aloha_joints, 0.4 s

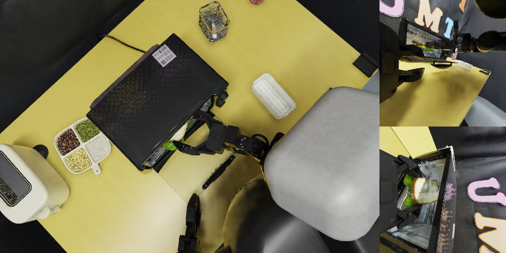R joints 30 -1 28 -109 18 1 16, 318 112 109, 71 66 -26, 68 -73 -1, 80. L joints 63 27 -3 -101 -81 -21 43, 97 163 50, 79 -57 -22, -33 -9 -94, 28. Camera 167 145 1001, 15 -8 -99, -48 -88 0
[1.099, 0.471, -0.052, -1.763, -1.421, -0.374, 0.759, 0.31, 0.516, -0.019, 0.494, -1.907, 0.322, 0.026, 0.282, 0.87]

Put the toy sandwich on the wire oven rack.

[1.099, 0.471, -0.052, -1.763, -1.421, -0.374, 0.759, 0.30, 0.350, -0.003, 0.569, -1.773, 0.273, 0.057, 0.207, 0.48]
